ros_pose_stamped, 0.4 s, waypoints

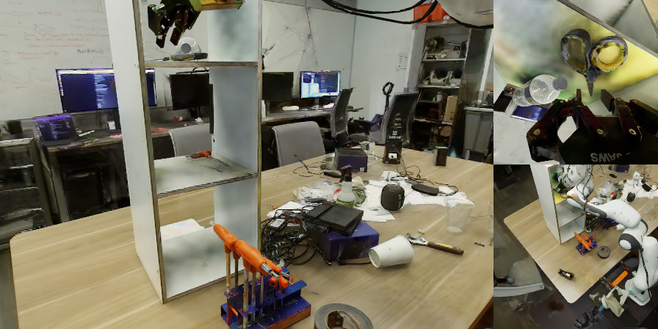R 845 111 662, 66 4 -75, -29 94 -20, 36. Camera 80 428 596, 78 -56 -29, -58 -81 -1
pose: {position: {x: 0.8452, y: 0.1113, z: 0.6619}, orientation: {x: -0.171, y: 0.921, z: -0.043, w: 0.348}}
gripper: {position: 0.0365}

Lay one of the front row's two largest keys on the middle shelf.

pose: {position: {x: 0.7390, y: 0.1133, z: 0.6476}, orientation: {x: -0.171, y: 0.923, z: -0.038, w: 0.343}}
gripper: {position: 0.0368}
